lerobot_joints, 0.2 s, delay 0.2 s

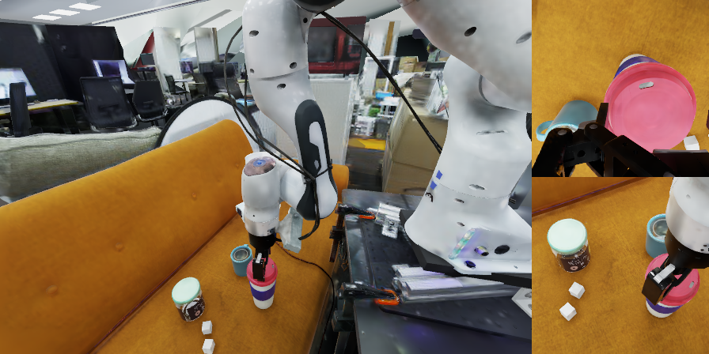R joints 8 51 -11 -135 -48 190 44, 410 18 196, 1 -3 -100, -6 100 -3, 89. Camera 279 424 732, 24 -85 -48, -97 -25 -4
{"j1.pos": 7.6, "j2.pos": 50.6, "j3.pos": -11.3, "j4.pos": -135.3, "j5.pos": -47.7, "j6.pos": 189.8, "j7.pos": 43.7, "grip.pos": 100}

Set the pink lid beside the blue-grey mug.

{"j1.pos": 9.7, "j2.pos": 52.8, "j3.pos": -12.8, "j4.pos": -133.3, "j5.pos": -46.4, "j6.pos": 190.3, "j7.pos": 43.9, "grip.pos": 100}
